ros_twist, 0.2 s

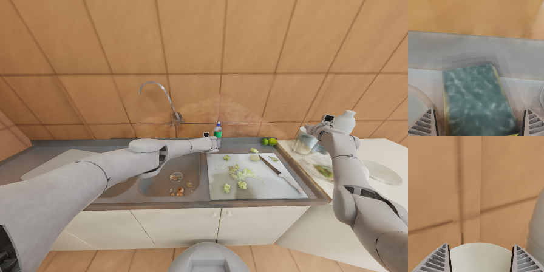R 742 -730 232, 79 -54 -28, -56 -83 1, 71. L 779 20 19, 73 10 -68, 14 -99 0, 96. Base. Camera 51 25 611, 84 0 -54, 0 -100 0

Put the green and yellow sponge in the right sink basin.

right_twist: {linear: {x: 0.001, y: 0.001, z: 0.002}, angular: {x: 0.00, y: 0.00, z: 0.00}}
right_gripper: {position: 0.073}
left_twist: {linear: {x: 0.002, y: 0.000, z: -0.007}, angular: {x: 0.00, y: 0.03, z: 0.00}}
left_gripper: {position: 0.091}
cmd_vel: {linear: {x: 0.000, y: 0.000}, angular: {z: 0.00}}
